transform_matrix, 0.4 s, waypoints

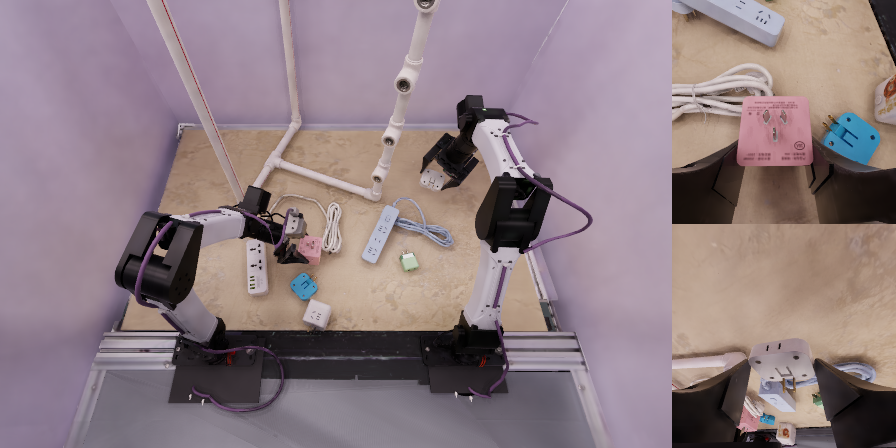R 462 -282 103, 23 9 -97, -64 -74 -22, 71. L 255 86 45, -11 -89 -43, -99 11 2, 60. Camera -108 10 855, 48 0 -88, 0 -100 0
right matrix: 0.736 -0.637 0.228 0.462 -0.667 -0.740 0.086 -0.282 0.114 -0.215 -0.970 0.103; gripper: 0.071
left matrix: -0.029 -0.994 -0.110 0.255 -0.434 0.112 -0.894 0.086 0.900 0.022 -0.435 0.045; gripper: 0.060

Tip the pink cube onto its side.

right matrix: 0.736 -0.638 0.227 0.462 -0.667 -0.740 0.086 -0.282 0.113 -0.215 -0.970 0.103; gripper: 0.030
left matrix: -0.066 -0.994 -0.082 0.258 -0.698 0.105 -0.708 0.085 0.713 0.011 -0.701 0.083; gripper: 0.020
